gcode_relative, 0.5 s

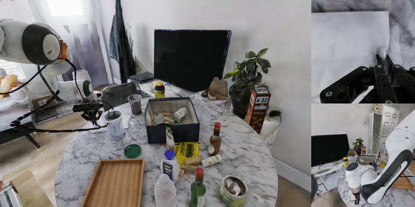R 515 423 13, -3 -3 -100, -72 69 0, 9. Camera 156 -426 575, 66 58 -48, 63 -77 -7

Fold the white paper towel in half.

G91 G1 X33.7 Y-8.0 Z48.7 A0.0 B0.0 C0.0 S0.2
